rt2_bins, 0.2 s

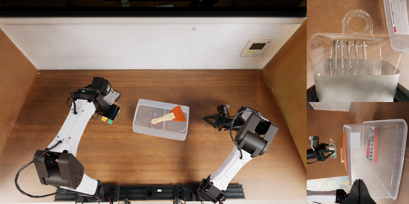R 345 -293 103, 31 93 -19, -3 -19 -98, 0. L 354 196 166, 18 -10 -98, -40 -91 2, 64. Camera 26 -8 896, 47 -1 -88, -1 -100 1

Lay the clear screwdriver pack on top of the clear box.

0 128 128 128 128 128 128 255 136 83 129 128 126 138 193
